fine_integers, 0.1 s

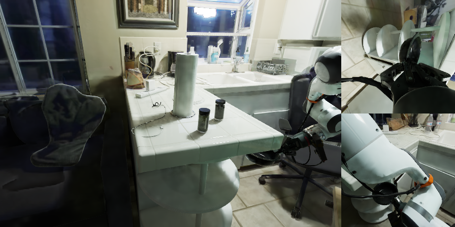R 359 -390 -191, 66 55 -51, 41 31 86, 7. Camera 295 575 341, 58 -72 -38, -78 -63 1
35925,-39019,-19073,10565,21854,12582,662

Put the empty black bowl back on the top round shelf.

35911,-35709,-21020,10023,22533,12268,5
